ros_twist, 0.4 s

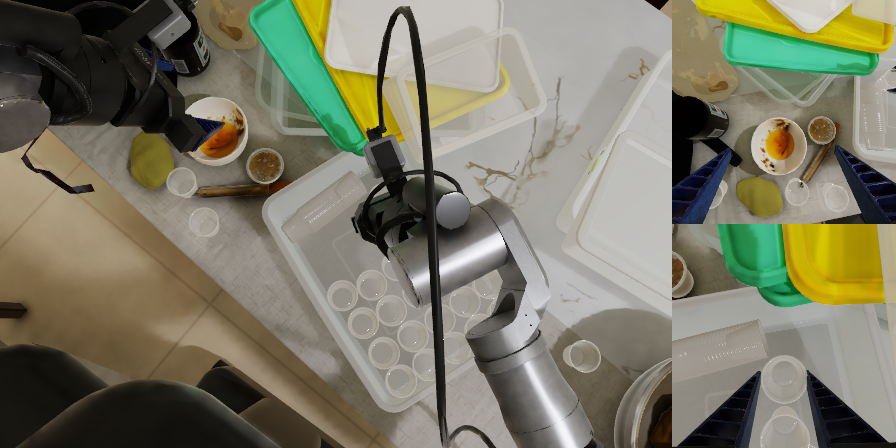R 406 53 40, 28 45 -85, 85 -53 0, 46. L 345 312 178, 55 -16 -82, -27 -96 1, 103. Camera 186 -15 821, 19 13 -97, 57 -82 0

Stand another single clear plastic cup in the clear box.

right_twist: {linear: {x: -0.028, y: -0.074, z: 0.096}, angular: {x: -0.01, y: 0.00, z: -0.33}}
right_gripper: {position: 0.060}
left_twist: {linear: {x: 0.000, y: 0.000, z: 0.000}, angular: {x: 0.00, y: 0.00, z: 0.00}}
left_gripper: {position: 0.103}
